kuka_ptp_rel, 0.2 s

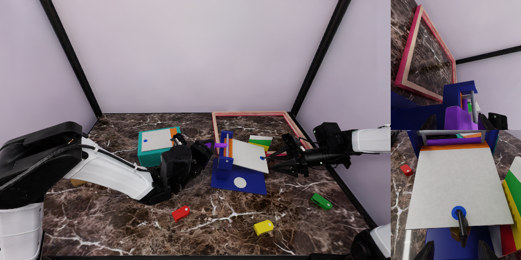R joints 0 91 44 -28 -64 -72, 284 -268 114, 18 89 -42, 98 -21 -3, 45. L joints -63 118 59 52 -29 -78, 321 -42 156, 83 -55 -12, -5 -28 96, 42. Camera -89 1 581, 76 1 -65, 0 -100 -1

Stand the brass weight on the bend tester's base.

R: PTP_REL {A1 0.07, A2 0.28, A3 0.27, A4 -0.51, A5 -0.07, A6 -0.36}
R: GRIP(44.9)
L: GRIP(41.7)
